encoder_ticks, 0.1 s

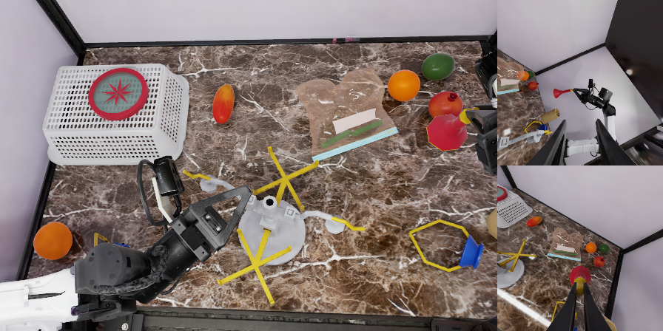R joints 28 66 85 -56 6 -12, 299 -285 354, 76 23 -60, 44 -87 22, 10. L joints -75 68 39 44 -24 -64, 170 46 360, 62 -75 23, -39 -4 92, 40. Camera -6 -5 850, 41 8 -91, 4 -100 -7
2366,2797,3014,1414,2119,1909,10,1199,2821,2489,2554,1779,1321,40

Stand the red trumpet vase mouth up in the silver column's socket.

2402,2823,3001,1590,1928,1685,0,1210,2853,2544,2653,1766,1297,40
